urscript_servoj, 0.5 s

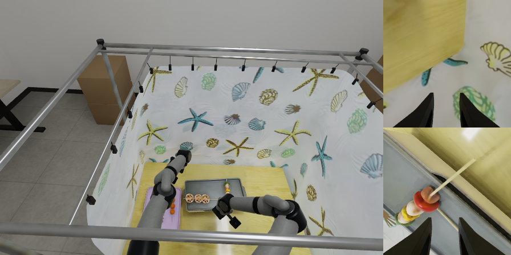R joints -89 37 -112 -105 -78 -33 -44, 371 -167 130, 42 -25 -87, -55 69 -46, 26. L joints -75 -6 -86 -24 -66 -55 -54, 576 167 182, 28 60 -75, 3 78 63, 24. Camera -65 16 1212, 69 2 -72, 6 -100 2
servoj([-1.5531, 0.6399, -1.9530, -1.8361, -1.3667, -0.5748, -0.7683]) # right
rq_move(182) # right
servoj([-1.3087, -0.1010, -1.5052, -0.4216, -1.1433, -0.9620, -0.9465]) # left
rq_move(187) # left

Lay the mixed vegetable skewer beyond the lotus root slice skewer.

servoj([-1.4967, 0.6600, -1.8845, -1.8304, -0.9715, -0.4585, -1.0751]) # right
rq_move(162) # right
rq_move(185) # left
